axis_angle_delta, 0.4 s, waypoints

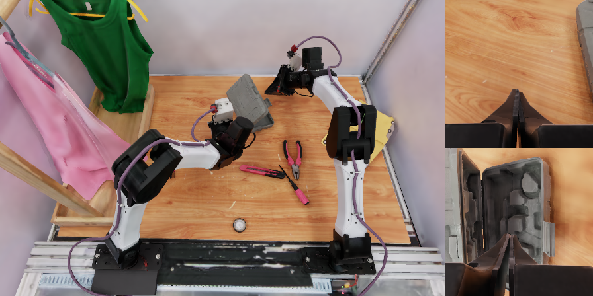R 584 -135 94, 50 66 -56, 23 -72 -65, 3. L 429 58 93, 91 33 -26, 33 -94 -2, 0. Camera -118 11 854, 51 3 -86, 2 -100 -2

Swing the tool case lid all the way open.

right position: 0.4 -1.1 -2.4; rotation: 0.71 0.58 -0.41 0.9; gripper: 0.3
left position: -4.6 -8.7 1.9; rotation: 0.02 0.02 -1.00 22.8
